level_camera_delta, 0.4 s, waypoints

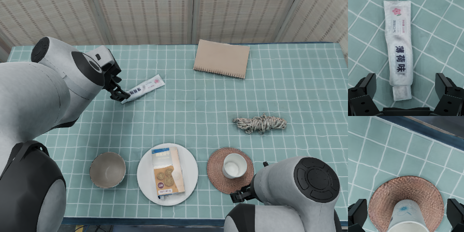R 198 722 91, -3 100 8, -94 0 -34, 85. L -203 757 440, 37 90 21, 49 0 -87, 66. Camera 855, -2 92 40, 100 3 0

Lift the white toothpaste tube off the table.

R500500500500500500501 L501500513502503497501
